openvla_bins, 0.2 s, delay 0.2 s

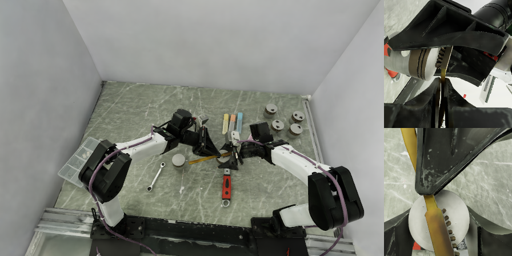R 114 125 860, -93 21 29, -2 -85 53, 55. L 96 97 815, 93 27 25, 36 -52 -77, 6. Camera 901, 0 -53 -85

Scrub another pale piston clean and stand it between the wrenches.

128 128 128 128 128 128 42 138 114 132 130 128 128 0
